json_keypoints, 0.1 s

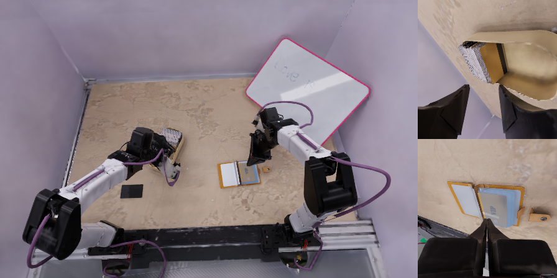R 269 -184 62, 9 37 -93, -8 -92 -37, 0. L 346 157 93, 50 -39 -77, -55 54 -63, 50. Camera -86 -27 938, 47 0 -88, -4 -100 -2
{"right": {"points": [258.1, -227.6, 173.3, 269.5, -174.4, 65.9, 267.8, -192.9, 58.5]}, "left": {"points": [285.3, 203.9, 185.8, 326.5, 175.9, 71.1, 365.1, 138.0, 115.5]}}

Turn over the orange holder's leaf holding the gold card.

{"right": {"points": [252.1, -274.7, 152.2, 259.6, -199.6, 58.4, 260.2, -216.2, 47.3]}, "left": {"points": [285.2, 203.6, 185.8, 326.4, 175.9, 71.1, 365.2, 138.0, 115.7]}}
